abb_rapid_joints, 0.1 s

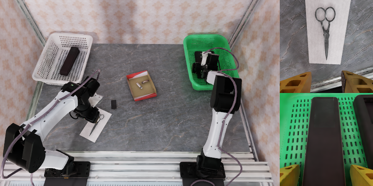R joints -9 133 86 5 -5 -5, 588 -385 15, 74 -3 -67, -4 -100 0, 57. L joints -20 82 61 -70 0 0, 209 211 115, -1 0 -100, -38 -92 0, 35. Camera -140 -20 981, 49 0 -87, 1 -100 0
T_ROB_R: MoveAbsJ [-9.0,133.1,86.4,5.5,-5.1,-4.5], vmax, fine, tool0;
T_ROB_R: g_MoveTo 57.2;
T_ROB_L: MoveAbsJ [-20.3,81.5,61.4,-69.8,0.5,0.1], vmax, fine, tool0;
T_ROB_L: g_MoveTo 35.4;

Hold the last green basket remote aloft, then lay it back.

T_ROB_R: MoveAbsJ [-9.2,133.7,86.7,6.0,-5.4,-4.5], vmax, fine, tool0;
T_ROB_R: g_MoveTo 56.2;
T_ROB_L: g_MoveTo 35.8;
